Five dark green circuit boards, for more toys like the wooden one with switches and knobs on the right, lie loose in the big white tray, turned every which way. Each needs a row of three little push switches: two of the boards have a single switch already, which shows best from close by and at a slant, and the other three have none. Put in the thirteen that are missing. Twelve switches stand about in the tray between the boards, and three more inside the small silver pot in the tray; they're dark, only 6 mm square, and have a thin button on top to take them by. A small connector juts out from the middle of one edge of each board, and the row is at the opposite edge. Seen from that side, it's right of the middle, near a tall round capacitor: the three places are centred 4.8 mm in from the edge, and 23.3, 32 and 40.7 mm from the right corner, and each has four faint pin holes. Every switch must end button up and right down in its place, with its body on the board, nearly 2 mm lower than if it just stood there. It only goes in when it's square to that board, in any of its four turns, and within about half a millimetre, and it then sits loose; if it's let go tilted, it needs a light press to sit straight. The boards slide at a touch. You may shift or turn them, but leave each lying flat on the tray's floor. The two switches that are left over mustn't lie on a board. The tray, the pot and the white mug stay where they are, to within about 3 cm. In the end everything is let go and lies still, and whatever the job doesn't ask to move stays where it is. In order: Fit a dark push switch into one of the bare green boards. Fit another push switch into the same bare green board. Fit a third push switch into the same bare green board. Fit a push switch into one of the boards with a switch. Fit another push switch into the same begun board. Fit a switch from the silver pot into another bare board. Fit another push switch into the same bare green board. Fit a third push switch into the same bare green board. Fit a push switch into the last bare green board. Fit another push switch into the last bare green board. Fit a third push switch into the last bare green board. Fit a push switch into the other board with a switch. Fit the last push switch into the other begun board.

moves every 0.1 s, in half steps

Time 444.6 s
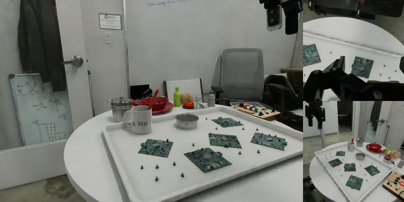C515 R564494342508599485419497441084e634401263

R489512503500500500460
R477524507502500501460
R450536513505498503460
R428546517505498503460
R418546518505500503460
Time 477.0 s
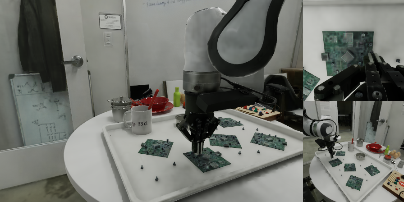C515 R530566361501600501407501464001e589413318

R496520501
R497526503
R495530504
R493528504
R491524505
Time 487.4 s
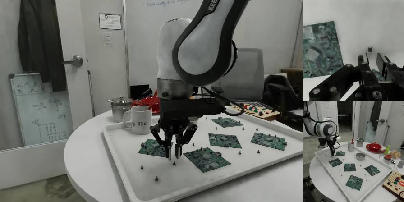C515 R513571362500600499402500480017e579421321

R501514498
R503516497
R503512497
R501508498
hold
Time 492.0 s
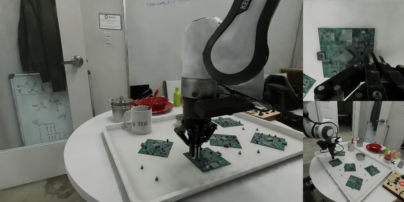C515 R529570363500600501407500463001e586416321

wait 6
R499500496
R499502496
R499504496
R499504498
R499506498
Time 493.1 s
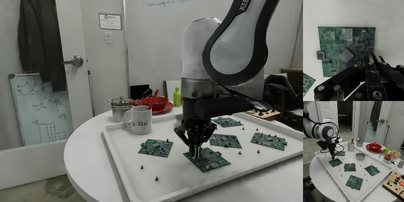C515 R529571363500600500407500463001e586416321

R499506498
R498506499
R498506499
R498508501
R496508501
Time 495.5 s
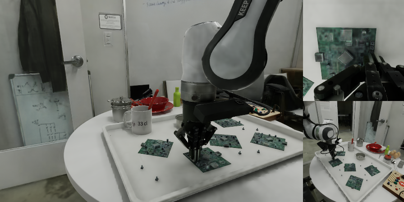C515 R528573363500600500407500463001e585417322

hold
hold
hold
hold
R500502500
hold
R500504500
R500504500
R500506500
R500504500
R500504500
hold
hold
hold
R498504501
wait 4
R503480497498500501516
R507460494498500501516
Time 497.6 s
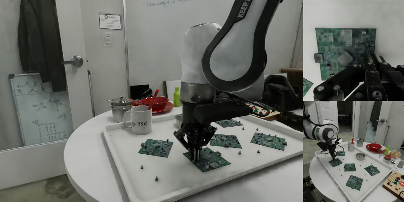C515 R528573363500600501407500463007e585418322

R508444493498500501514
R512432490498500499505
R510440484498506499500
R508452479497514497500
R496464466495528497500
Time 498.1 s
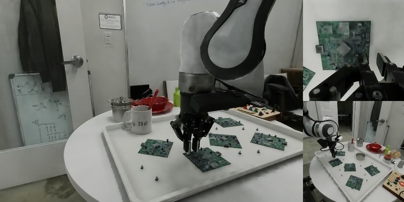C515 R526567365499600502406500466017e586415319

R483474457495540497500
R471476450495548497500
R460476451495552497500
R455476455495554497500
R454480459495556497500
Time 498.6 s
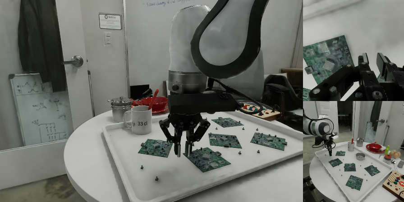C515 R518565357498600502400499495017e583415315

R455484461495556497500
R456490463494556495500
R454498464494556495500
R450502465494556495500
R452506466495554497500
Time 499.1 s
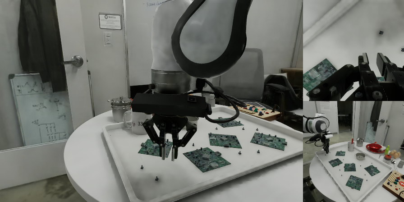C515 R508564351499600503404498529017e578416310

R457508469493548498500
R472506477493536496500
R482502482493524496500
R488500487494516495500
R495506489494510495500
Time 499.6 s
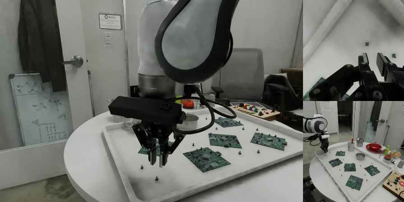C515 R502566348498600502411498546017e574418309

R501510489494506495500
R505516490494504495500
R506518492494504495500
R505518494495504497500
R502516493496504499500
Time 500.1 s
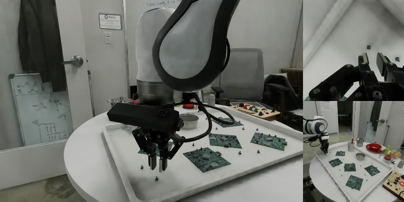C515 R502569348500600502412499547017e572420309

R500512494
R498506494
R498500494
R498498494
R498496494
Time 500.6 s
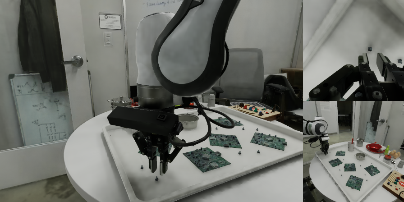C515 R502571348500600501412500548017e571421309

R499496496
R499496496
R501496498
R501498498
R501498498
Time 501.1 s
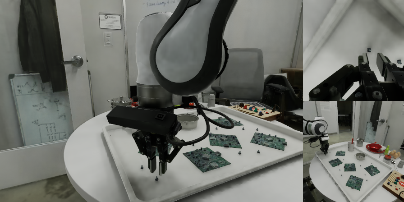C515 R502571347500600500413500549017e571421309

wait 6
R500502500
R498508501
R498510501
R502514499
R506518498
R506520498
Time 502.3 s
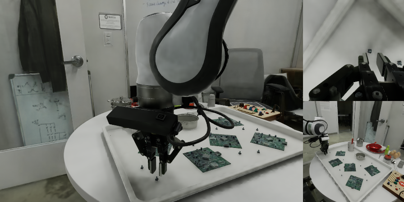C515 R502571347500600500412500548017e571421309

R506518498
R504514499
R502512499
R500510500
R500510500
R501510502
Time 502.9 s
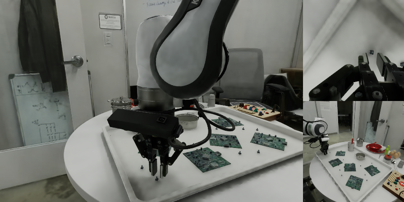C515 R502572347501600500412501548017e570422309

R501508502
R501506502
hold
hold
hold
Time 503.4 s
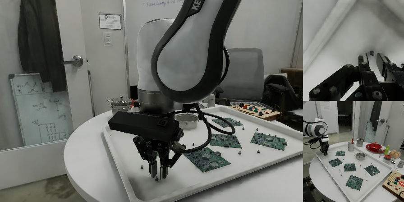C515 R502573347500600500412500548017e570423310

hold
R500496500500500500483
R500496500500500500483
R500496500500500500486
hold
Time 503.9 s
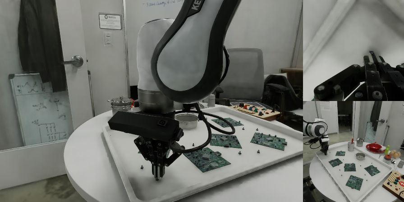C515 R502573347500600500413500548001e570422310

hold
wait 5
R503476497
R507456496
R511444495
R516438491
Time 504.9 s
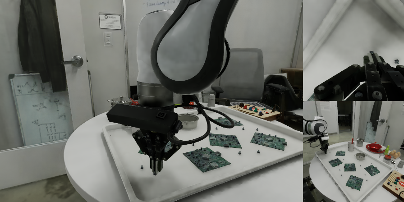C515 R501569347498600501413498548001e572420309

R523454501496498495499
R527470513498494494499
R532486543498490494499
R537496566498488494499
R535500567498490494499
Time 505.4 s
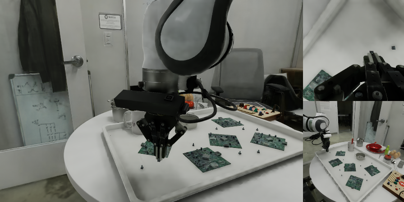C515 R505564353498600501411498545001e576417310

R531500576498490494499
R526502580498488494499
R521504577498488494499
R521510584496486495499
R520518588496486495499
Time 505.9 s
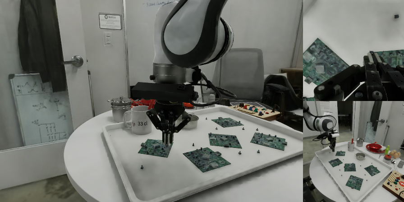C515 R510562368498600501408498538001e579418315

R517522585496488495499
R514526581496488495499
R510528574496488495499
R507528565496490495499
R502524548496492495499
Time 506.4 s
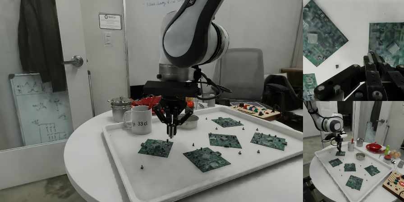C515 R515563383498600501405498532001e580421322

R499522538496494495499
R499522532496496495499
R499520523496498495499
R498526515496498495499
R497532509496498495499
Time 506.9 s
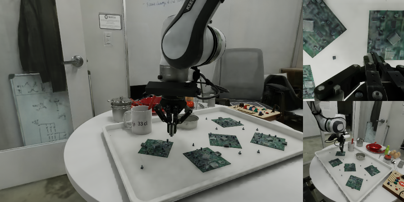C515 R515564387498600501405498531001e579423324

R497536503
R495538504
R495538504
R493536506
R494532508
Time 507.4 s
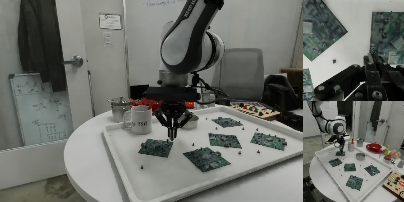C515 R516568387500600500405500530001e578425325

R494526508
R494522508
R492518509
R492516509
R492516509
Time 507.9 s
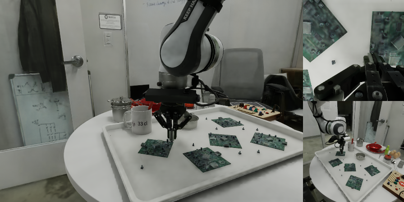C515 R515569387500600500405500530001e577426326

R494516508
R497512505
R499508502
hold
hold
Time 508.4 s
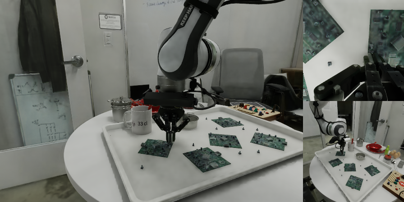C515 R514572388500600500405500530001e576428327

R502494499
R504494499
R504496499
R505496496
R505496496
R505496496
R505496496
R503498497
R503498497
R503500497
R501502498
hold
R501504498
R501506498
R501506498
R501508498
R501510498
R499508498
R500508500
R500508500
R500508500
R500508500
R498508501
R498506501
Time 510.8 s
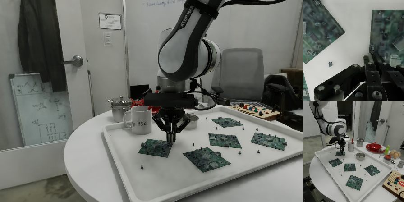C515 R515572387501600499405501530001e576428327

R497504503
R497502503
R495500504
R495500504
R495500504
R495500504
R495500504
R497500503
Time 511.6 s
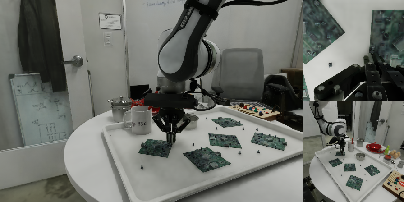C515 R515572388501600500405501530001e576428327

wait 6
R498500501
hold
hold
hold
hold
R501500498
hold
hold
hold
hold
hold
R502502499
hold
R502504499
hold
hold
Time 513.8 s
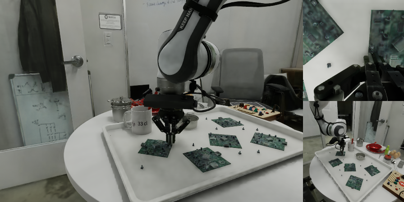C515 R515573388501600500405501530001e575429328

R500504500
hold
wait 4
R503480497500500500516
R508458493500500500516
R510444491500500500514
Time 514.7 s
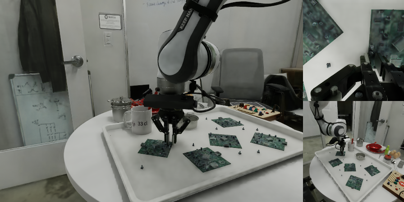C515 R514572388500600500405500530015e576429327

R513432488500500500505
R510440476498506499500
R508454464497512497500
R491468442495524497500
R475476424495534497500
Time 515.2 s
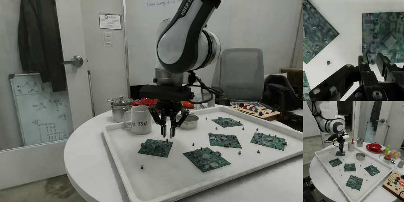C515 R511566386499600502407498537017e576425324

R460480410495540497500
R455480405495542497500
R469480424495534497500
R470482428495534497500
R471486429495536497500
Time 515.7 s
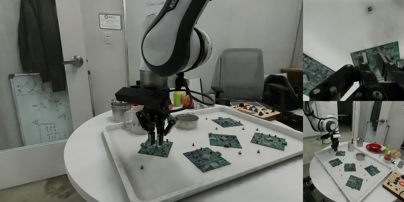C515 R501566372499600502418498557017e572425317

R480486441495530497500
R477490438495530497500
R479492444494528495500
R480494448494526495500
R489494462494518495500
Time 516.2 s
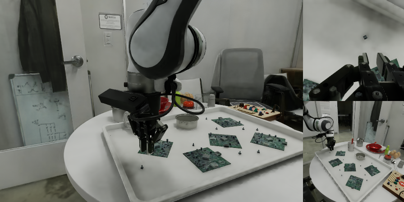C515 R494566362499600502429498570017e569425311

R491496471495512497500
R493498477495510497500
R497506484495506497500
R500512487495504497500
R502516491495502497500
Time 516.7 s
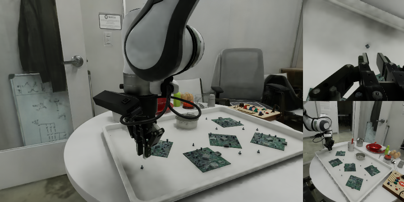C515 R493567359499600502432498573017e567425310

R501520496495502497500
R499520496
R498520499
R496516499
R494510500
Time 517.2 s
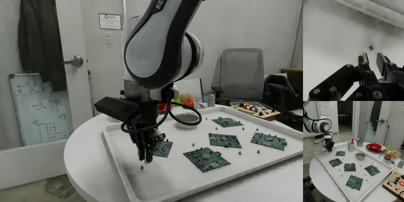C515 R494570358501600501432500573017e566427310

R494504500
R494500500
R494500500
R496500499
hold
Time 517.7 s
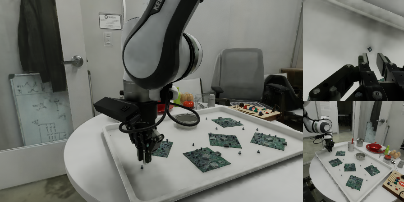C515 R493570359500600501433500574017e566427311

hold
hold
hold
hold
hold
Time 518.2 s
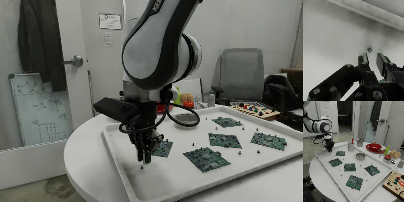C515 R493571359500600500432500574017e566427311

hold
hold
hold
R498504499
R496510499
R496510499
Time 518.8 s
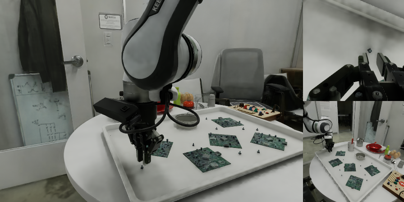C515 R493571358500600500432500574017e565428311

R501514498
R505514496
R505512496
R504508499
R502504499
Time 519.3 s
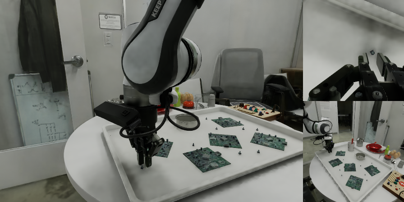C515 R493573358501600499432501574017e565429311

hold
hold
hold
R498502501
R497502503
R497502503
R497502503
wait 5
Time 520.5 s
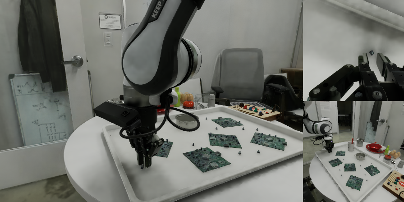C515 R493573358500600500432500574017e565429311

hold
R498502501500500500483
R500500500500500500483
R500500500500500500486
hold
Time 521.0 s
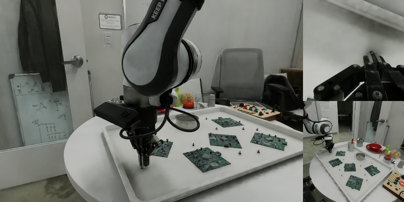C515 R493573358500600500432500574002e565429311

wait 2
R505478496
R511458495
R512444492
R516432491
R529442500
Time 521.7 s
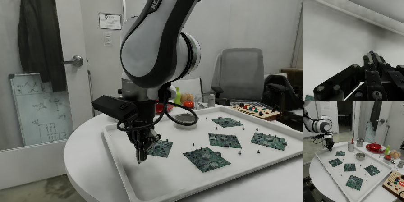C515 R491569359498600501432498574002e566427311

R544456508
R562470532498502494499
R576478550498504494499
R578480558498504494499
R579482562496502495499
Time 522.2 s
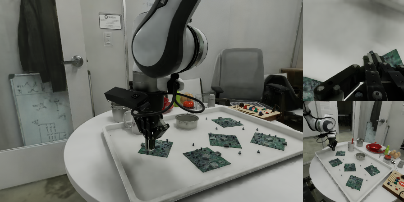C515 R498566369498600501434498575002e569425314

R577484561496502495499
R575486561496502495499
R560486540496502495499
R558490539496502495499
R555492536494502495499
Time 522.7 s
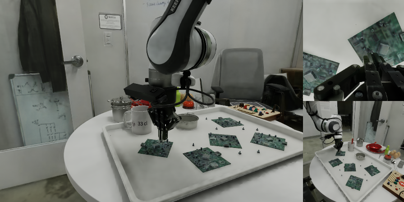C515 R508566382499600502435498576002e573425319

R553494538494502495499
R545496532
R540496528
R532498522
R522498512
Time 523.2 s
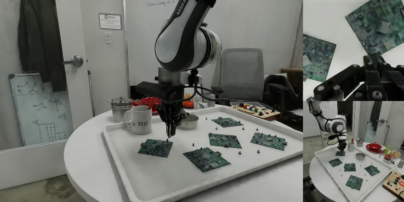C515 R515566389499600501436498576002e575425322

R514506506
R510512499
R507518496
R505520496
R505520496
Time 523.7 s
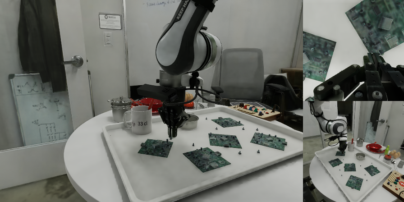C515 R516568389499600500435499576002e574426323

R503520497
R501516498
R502510499
R500504500
hold
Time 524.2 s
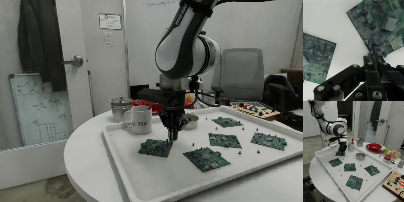C515 R516571389500600500435500576002e573428324

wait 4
R501502498
R499502498
R499504498
R498504499
R498506499
R498506499
R498506499
R498506499
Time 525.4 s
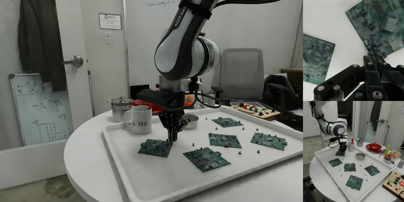C515 R516572389500600499435501576002e573428324

R498504499
R498504499
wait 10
R500502500
hold
R500504500
R500504500
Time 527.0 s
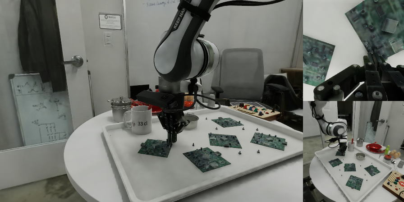C515 R516573389501600499435501576002e572429324

R500504500
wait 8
R501504502
R501504502
hold
hold
hold
hold
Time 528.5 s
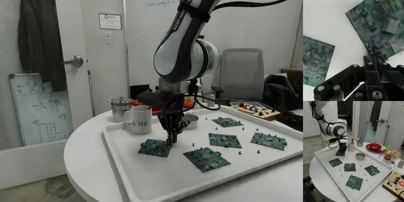C515 R516573389501600499435501576002e572429324

R503480497502500501514
R508460491501500502511
R511444488500500500509
R514432485
R518436490
